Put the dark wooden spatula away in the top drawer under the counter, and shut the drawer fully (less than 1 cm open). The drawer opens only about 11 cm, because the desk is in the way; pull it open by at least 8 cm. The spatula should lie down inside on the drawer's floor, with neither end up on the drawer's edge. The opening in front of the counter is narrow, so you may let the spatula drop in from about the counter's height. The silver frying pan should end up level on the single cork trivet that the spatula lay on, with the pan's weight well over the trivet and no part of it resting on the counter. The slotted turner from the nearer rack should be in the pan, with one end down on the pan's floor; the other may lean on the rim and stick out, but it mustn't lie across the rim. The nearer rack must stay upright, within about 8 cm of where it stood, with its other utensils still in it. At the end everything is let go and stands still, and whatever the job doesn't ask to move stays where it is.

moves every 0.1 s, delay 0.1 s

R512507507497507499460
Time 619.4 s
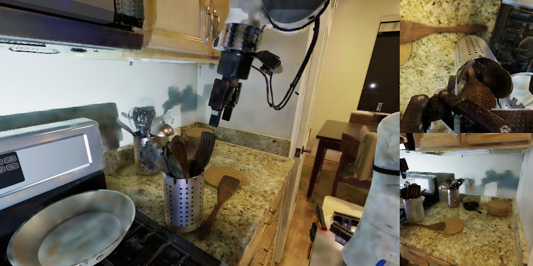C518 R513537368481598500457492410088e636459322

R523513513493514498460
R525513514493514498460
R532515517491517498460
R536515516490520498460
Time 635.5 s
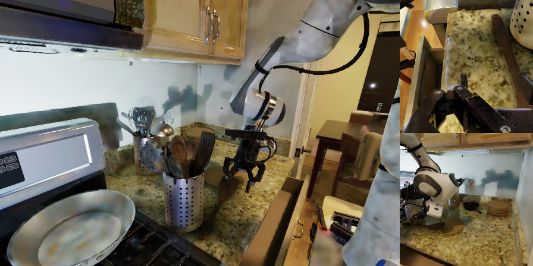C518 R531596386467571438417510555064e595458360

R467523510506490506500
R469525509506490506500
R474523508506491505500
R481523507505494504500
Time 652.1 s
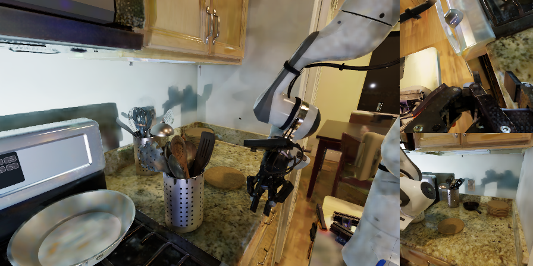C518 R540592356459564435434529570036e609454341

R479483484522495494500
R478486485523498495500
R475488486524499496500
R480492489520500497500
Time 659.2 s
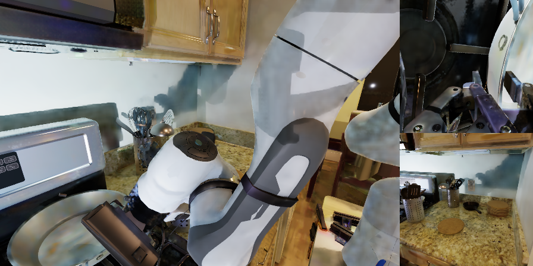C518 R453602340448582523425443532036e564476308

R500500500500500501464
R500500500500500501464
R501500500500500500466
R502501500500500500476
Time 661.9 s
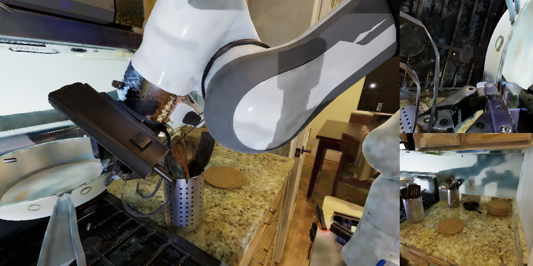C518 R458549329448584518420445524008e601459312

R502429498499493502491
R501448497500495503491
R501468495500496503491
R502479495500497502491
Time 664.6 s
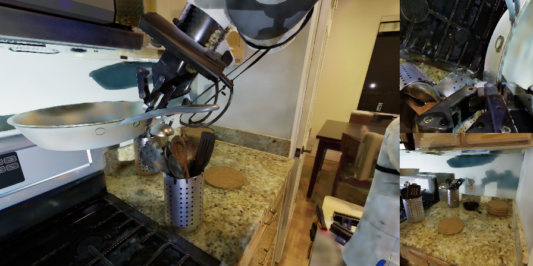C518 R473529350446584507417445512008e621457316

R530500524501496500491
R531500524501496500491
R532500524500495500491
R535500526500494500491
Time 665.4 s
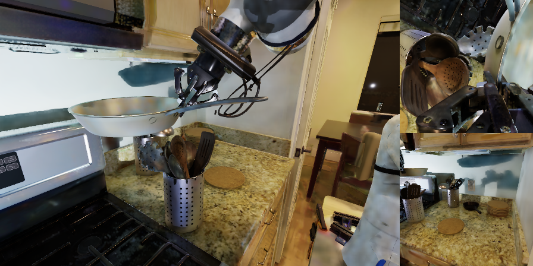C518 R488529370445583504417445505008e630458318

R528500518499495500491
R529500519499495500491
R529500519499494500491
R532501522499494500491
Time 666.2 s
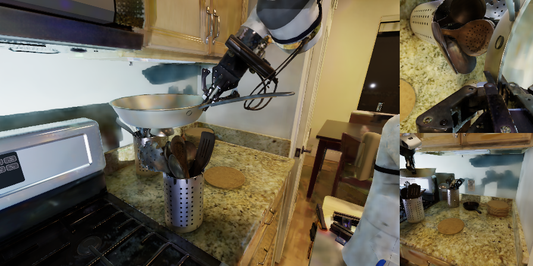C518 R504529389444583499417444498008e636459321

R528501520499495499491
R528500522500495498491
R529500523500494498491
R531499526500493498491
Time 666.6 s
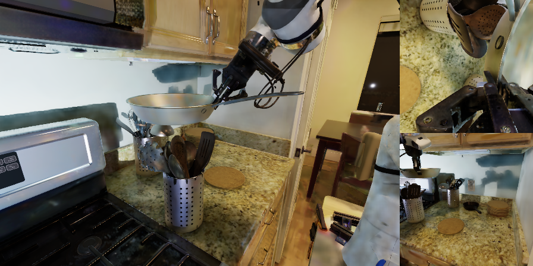C518 R512530398443582497418443494008e637459322

R525498520499495498491
R525498522499495497491
R525499524499494497491
R527501528499493497491
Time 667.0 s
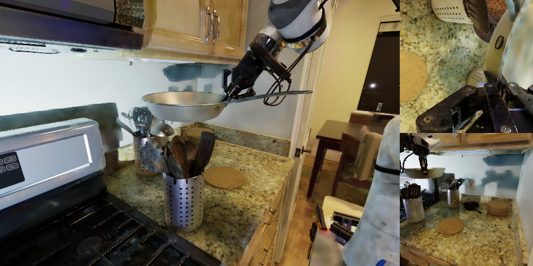C518 R520529406443582495419443490008e638459323

R522502523498494497491
R523503525498494496491
R523503526498494496491
R525502529498493496491
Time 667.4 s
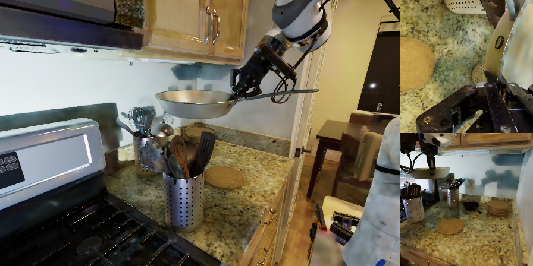C518 R528529416443582493419442486008e638458326

R520502523498494496491
R521503525498494496491
R522504525497493496491
R525505528497492496491
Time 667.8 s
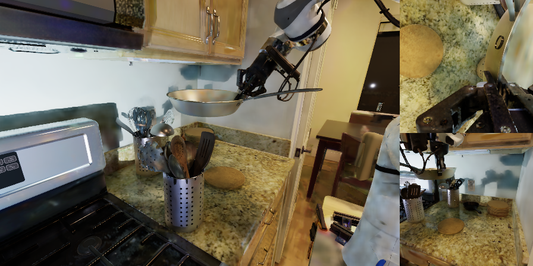C518 R536529425443582492420443482008e635457329

R520505522497494497491
R520511523497494496491
R520516521496493496491
R521521523496493496491
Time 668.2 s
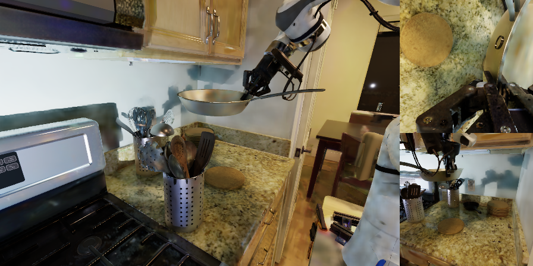C518 R544530435444582490421443479008e632456335

R516518517496494497491
R512525513496495497491
R507531508495495498491
R506538506495494499491
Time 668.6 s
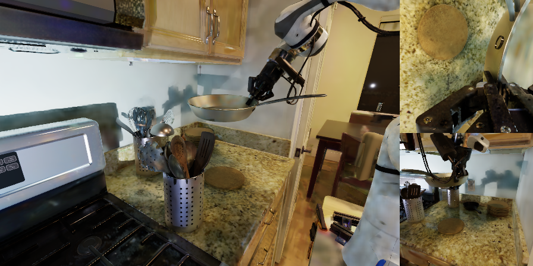C518 R551537443446584489420445475008e627455341

R502532503495495500491
R499536500495497500491
R495539498495498500491
R493544496496498500491
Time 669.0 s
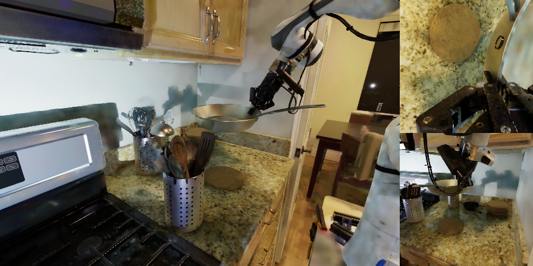C518 R555547447447584486421446473008e621454346

R493538493496499500491
R493542490496499500491
R492544488496499500491
R492548487496499501491
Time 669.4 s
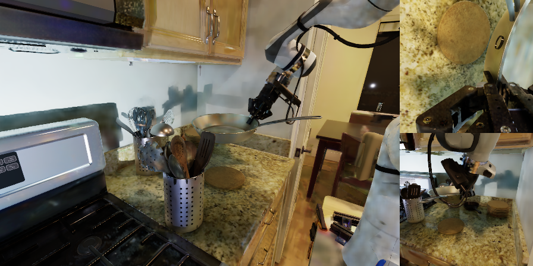C518 R555558449448584486420446473008e615454351

R493541487496499501491
R493543486496499501491
R493544487496499501491
R493548486496499501491
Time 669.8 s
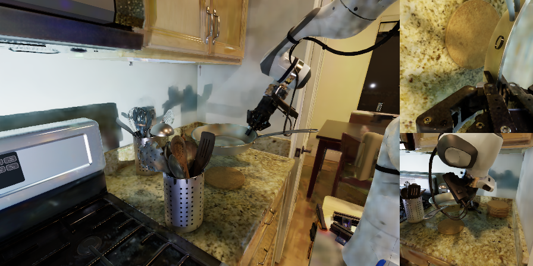C518 R554570449448584486420446473008e609455356

R493540485496499501491
R493543485496499500491
R492544485496499500491
R492546484496499501491
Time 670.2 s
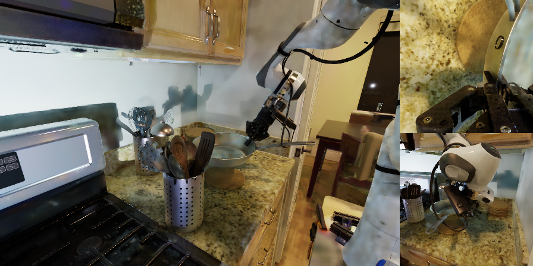C518 R555582449448584486420446473008e602458362

R493540484496499501491
R494537484495499501491e475511516
R494531484495499501491e478511513
R493526485496499502491
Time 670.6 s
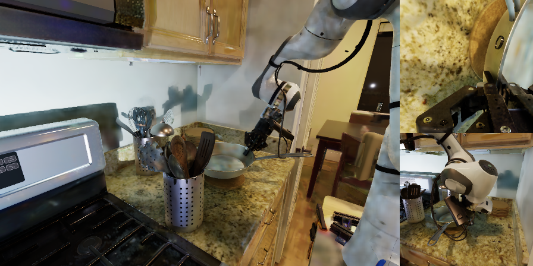C518 R554594449449585486420447473008e595461368

R492521486496499502491
R492518487496499502491
R493514487496499501491
R493512486496499502491
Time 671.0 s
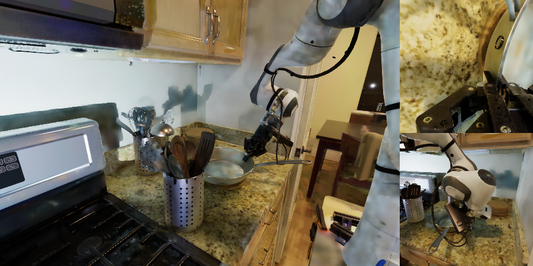C518 R555600449449585486420447472008e590463371

R492511485495499502491
R492512484495499502491
R493514484495499501492
R493513483495499501492
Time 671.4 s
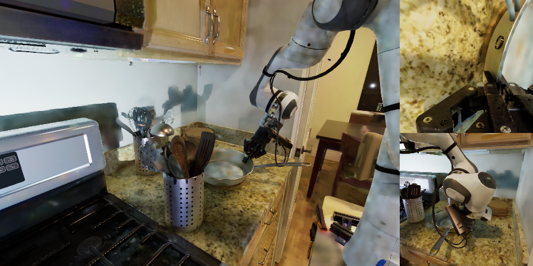C518 R554602449448584487420447472008e588464372

R493511483495499501492
R493509483495498501492
R493508483495498501492
R494508482495498501492
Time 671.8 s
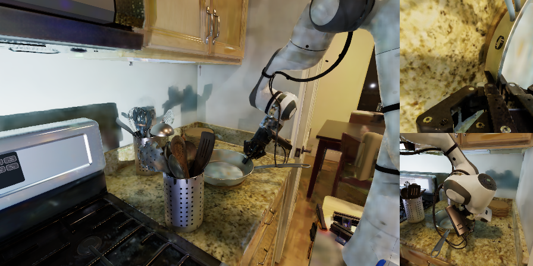C518 R554603450448584487420447472008e588465373

R494508482495498501492
R495507483495499501492
R497506486496499501492
R500503490497500500492
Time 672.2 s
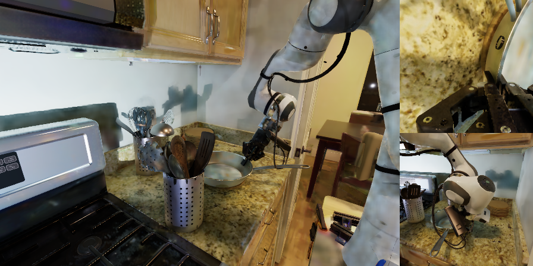C518 R552604448448584485421446472008e587465373

R502503492
R502503492
R502503492
R502503493
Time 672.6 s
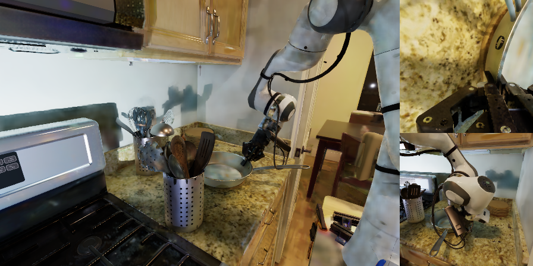C518 R552604447447583484421445473008e587465373

R502503494
R502503495
R502503495
R502503496
R502503497
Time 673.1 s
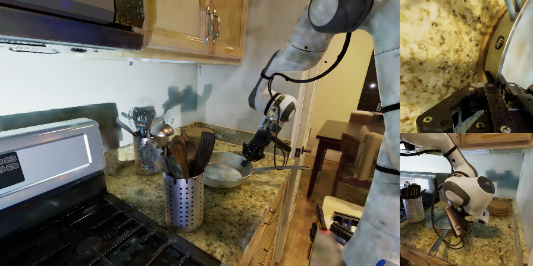C518 R552604446447583483421444474007e587465373

R502503498
R502503498
R502503498
R502502499500500499540
R503501499500500499540
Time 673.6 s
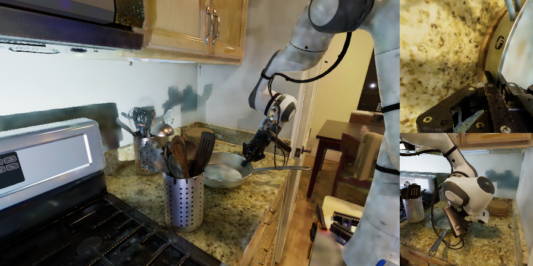C518 R552604446447583483421444474008e587465373

R503501500500500499540
R504497507501500499540
R514474516502501499540
R524453521503502498540
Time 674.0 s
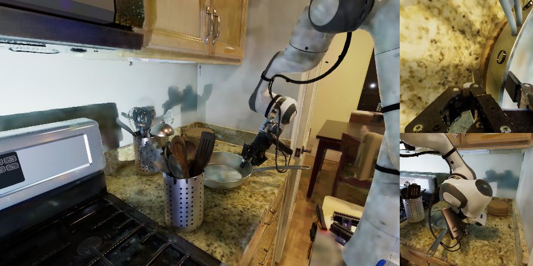C518 R553606442447583480421444475039e588465372

R518436513502508495540
R506426503501515493535
R488428488500520491527
R477435479501523489518
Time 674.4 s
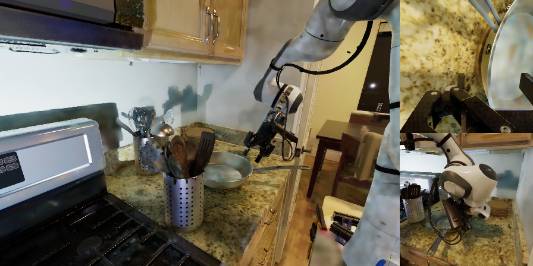C518 R557594443452585481416449483075e597460366

R472441475502524489509
R471445475502525489500
R472446476502526489500
R474446479502526489500
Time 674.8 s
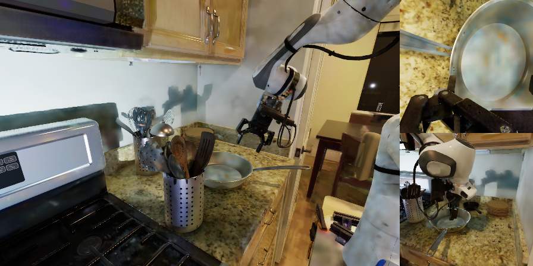C518 R549579432461591486408461504088e613454350

R476447481502527489500
R477448482502527489500
R477449481501526489500
R477450479500526489500
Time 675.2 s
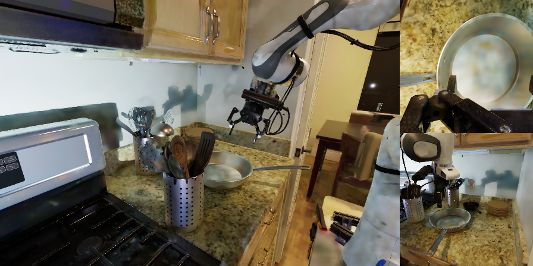C518 R540566422471596493407474528088e622454339

R476450480499525488500
R474450481499525488500
R471452481500525487500
R469454480500525487500
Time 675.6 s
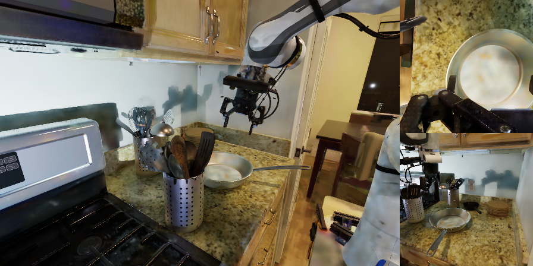C518 R534555412483598495414488550088e623454332

R468459480500524486500
R467463480500522487500
R472472490500517490500
R470479491501516490500
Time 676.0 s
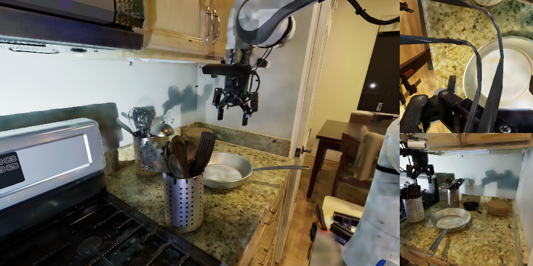C518 R527545401497600496427500569088e620454329

R471484491501515490500
R470485490501514490500
R473487496500509493500
R474488499500508495500
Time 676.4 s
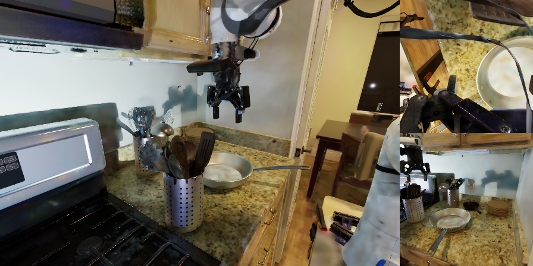C518 R522542394507600496438507578088e616454331

R476489501500507496500
R477489500501507496500
R477489500501506496500
R478489500501505497500
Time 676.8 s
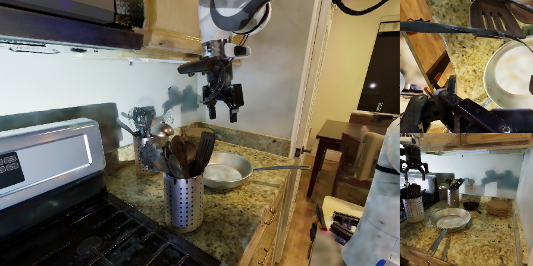C518 R519541391513599495445511583088e612453333

R479489501501504498500
R480490501500503498500
R480490501500503498500
R480491502500503499500
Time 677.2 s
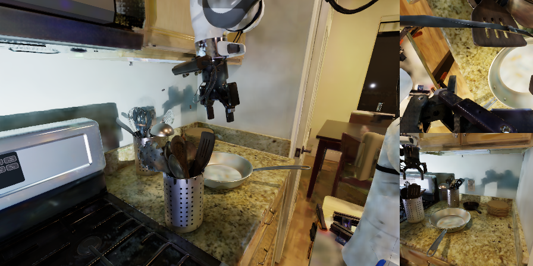C518 R517540388517598494449513585088e609453334

R481491504
R483492506
R485492507
R485492507
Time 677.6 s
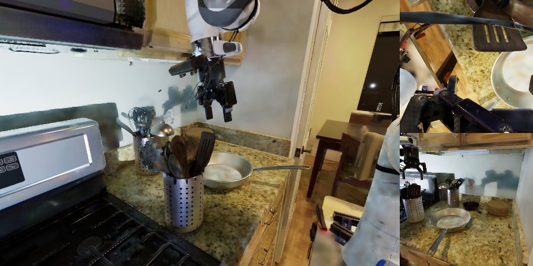C518 R516540387518598494452515586088e607454335

R486492507
R487493506
R491496504
R495498503
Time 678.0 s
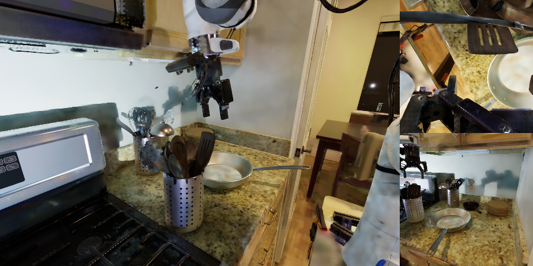C518 R513538388517598494451513586088e606454337

hold
hold
R502500499
R502500499
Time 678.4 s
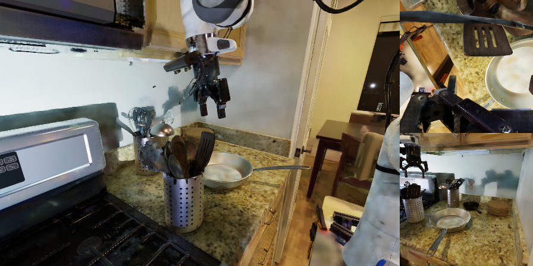C518 R512538389517598494452514586088e605454338

R502500499
R502500499
R502500499
R502500499
R502500499
R502500499
R502500499
R502500499
R502500499
R502500499
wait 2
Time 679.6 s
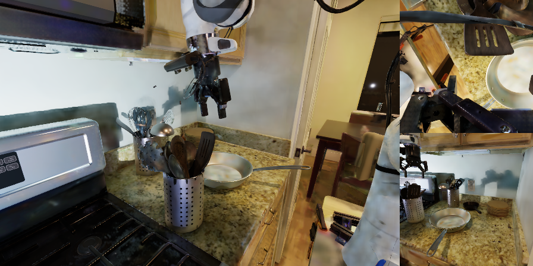C518 R512538389517598494452514586088e605454338

hold
hold
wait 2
R495514497
R493526494
